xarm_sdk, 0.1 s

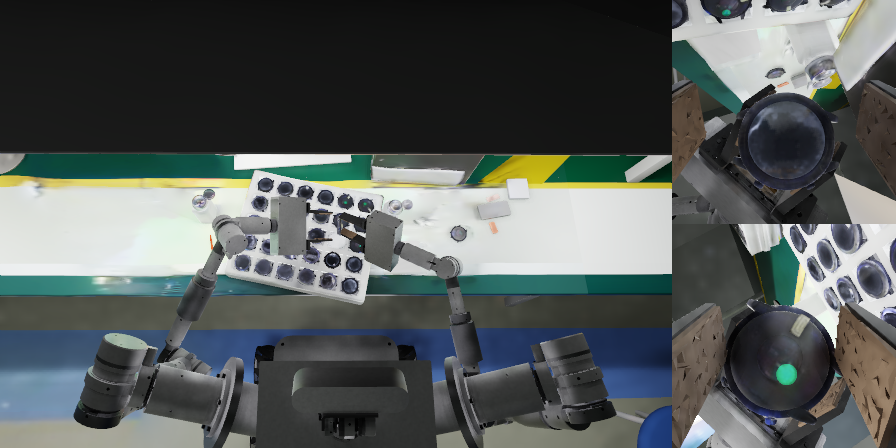R 413 -15 200, 49 82 -30, -52 0 -85, 47. L 409 36 198, 18 -82 -55, 95 0 31, 64. Camera 13 31 1369, 32 -2 -95, 0 -100 2
right.set_servo_cartesian([413.2, -14.9, 199.9, -109.7, 25.3, -39.4])
right.set_gripper_position(513)
left.set_servo_cartesian([408.8, 36.4, 198.0, 150.3, 51.1, 66.0])
left.set_gripper_position(702)

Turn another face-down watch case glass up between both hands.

right.set_servo_cartesian([411.6, -14.2, 199.7, -109.7, 25.4, -39.1])
right.set_gripper_position(376)
left.set_servo_cartesian([408.5, 34.3, 198.8, 150.1, 51.1, 66.2])
left.set_gripper_position(692)
